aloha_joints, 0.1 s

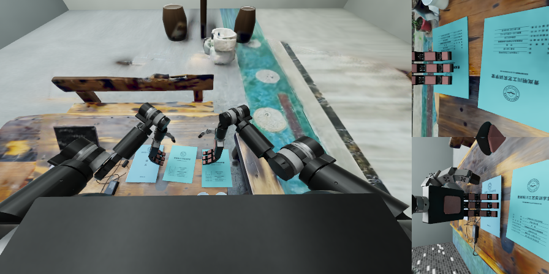R joints 155 -111 -114 -24 16 89 119, 556 40 221, 75 38 -54, -66 37 -66, 117, tips -37 85 166, 68 207 223, 65 234 199, 63 254 167. L joints 28 91 137 48 -16 -113 63, 558 229 167, 78 -10 -62, 62 -7 78, 117, tips -32 -92 165, 56 -217 210, 51 -241 184, 50 -260 152. Torso joints 16. Base. Camera 112 2 963, 55 0 -84, -1 -100 0
[0.481, 1.593, 2.395, 0.841, -0.276, -1.971, 1.103, 0.96, -0.032, -0.092, 0.165, 0.056, -0.217, 0.210, 0.051, -0.241, 0.184, 0.050, -0.260, 0.152, 2.697, -1.936, -1.989, -0.425, 0.281, 1.547, 2.078, 1.00, -0.037, 0.085, 0.166, 0.068, 0.207, 0.223, 0.065, 0.234, 0.199, 0.063, 0.254, 0.167, 0.016, 0.000, 0.000, 0.000]

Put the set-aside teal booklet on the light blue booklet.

[0.481, 1.593, 2.395, 0.841, -0.276, -1.971, 1.103, 0.96, -0.032, -0.092, 0.164, 0.056, -0.216, 0.210, 0.052, -0.241, 0.183, 0.050, -0.260, 0.152, 2.689, -1.932, -1.984, -0.440, 0.267, 1.558, 2.076, 1.00, -0.037, 0.085, 0.166, 0.068, 0.207, 0.223, 0.065, 0.234, 0.199, 0.063, 0.254, 0.167, 0.016, 0.000, 0.000, 0.000]
